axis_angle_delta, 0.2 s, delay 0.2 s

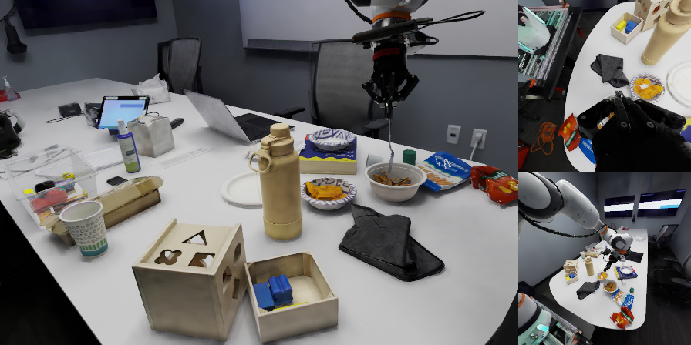R 477 -204 238, -29 48 -83, 95 24 -20, 4. Camera 99 554 491, 68 -60 -43, -69 -72 -9

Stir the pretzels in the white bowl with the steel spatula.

position: 0.9 -5.1 -0.2; rotation: 0.50 0.08 -0.86 2.4; gripper: 0.0
